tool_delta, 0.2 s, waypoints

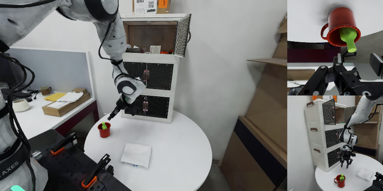R -220 453 674, -65 76 2, -8 -4 -100, 52. Camera 625, 1 39 92, 100 -2 0

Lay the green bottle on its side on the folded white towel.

R503488505499494494499
